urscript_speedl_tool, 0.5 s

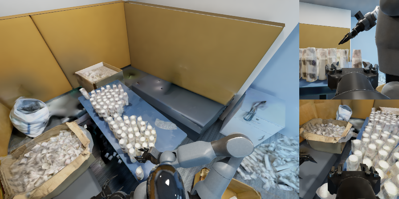R -88 931 333, -67 65 36, 47 -1 88, 55. L -200 1016 179, 78 -10 61, 62 0 -79, 82. Camera 1143, 0 73 68, 100 0 0

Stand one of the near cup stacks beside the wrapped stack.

speedl(in_tool([0.006, 0.008, 0.006, -0.08, 0.02, 0.08]), a=5) # right
rq_move(118) # right
speedl(in_tool([0.000, 0.000, 0.000, 0.00, 0.00, 0.00]), a=5) # left
rq_move(52) # left
